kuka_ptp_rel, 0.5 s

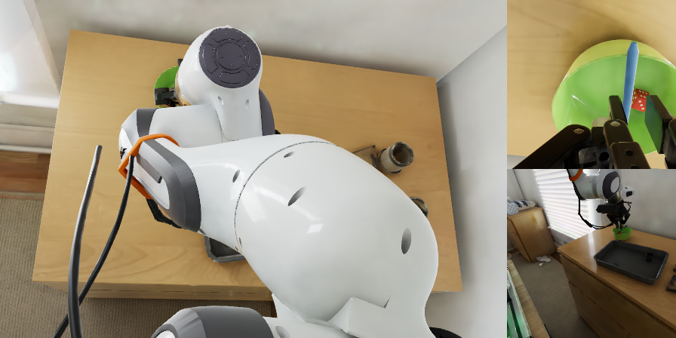R joints -32 36 26 -116 -29 165 1, 664 -41 85, 29 6 -95, -20 98 0, 21. Camera 287 4 850, 32 -20 -93, 4 -97 23

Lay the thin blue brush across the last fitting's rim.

PTP_REL {A1 1.53, A2 2.25, A3 -1.80, A4 0.87, A5 -0.82, A6 1.42, A7 0.67}
GRIP(19.6)
